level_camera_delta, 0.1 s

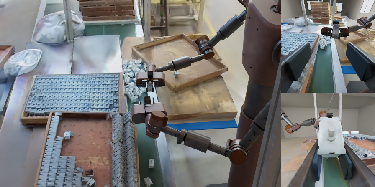R 45 1124 1574, -4 -18 -98, -100 2 3, 21. L 27 1098 1445, -7 21 98, 100 -6 8, 56. Camera 1312, 0 59 81, 100 0 0

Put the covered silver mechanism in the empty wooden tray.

R529517555518499501479 L514525474492479497499
